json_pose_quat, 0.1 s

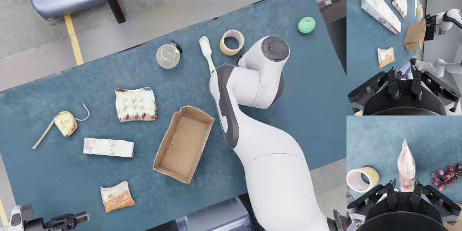R 602 -247 72, 0 0 -100, -96 29 0, 53. L 310 409 162, -9 -86 -50, -6 -49 87, 42. Camera 483 48 952, 7 -3 -100, -30 -95 0
{"right": {"position": [0.602, -0.247, 0.072], "rotation": [0.002, -0.596, 0.803, -0.001], "gripper": 0.053}, "left": {"position": [0.310, 0.409, 0.162], "rotation": [0.502, 0.863, -0.050, -0.026], "gripper": 0.042}}

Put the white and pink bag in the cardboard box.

{"right": {"gripper": 0.037}, "left": {"position": [0.310, 0.408, 0.162], "rotation": [0.502, 0.863, -0.050, -0.025]}}
